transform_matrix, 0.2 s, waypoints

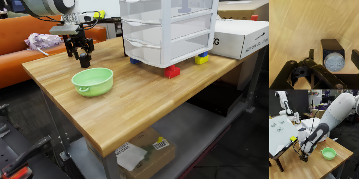R 620 256 43, 3 0 -100, -29 96 -1, 72. Camera 105 -477 321, 67 55 -49, 59 -80 -9
matrix: -0.956 -0.291 0.028 0.620 -0.291 0.957 0.002 0.256 -0.027 -0.007 -1.000 0.043; gripper: 0.072

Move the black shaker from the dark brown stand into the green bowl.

matrix: -0.955 -0.291 0.052 0.625 -0.291 0.957 0.014 0.259 -0.053 -0.002 -0.999 0.035; gripper: 0.068
